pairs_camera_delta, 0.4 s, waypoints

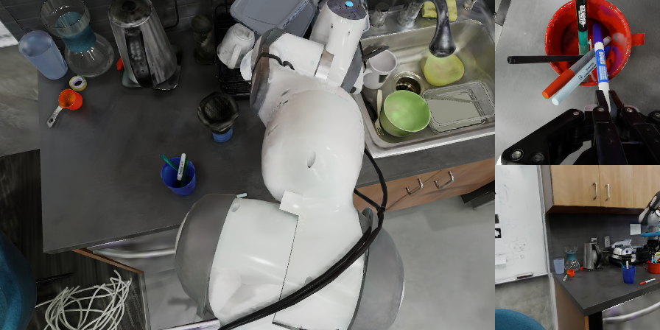R 133 -109 924, -10 47 88, -56 -76 34, 9. Camera 932, 1 -36 -93

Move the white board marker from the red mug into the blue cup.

position x=+27 y=-45 z=-67 rotation rx=+0.5 ry=+0.6 rz=-1.1 grip=-9
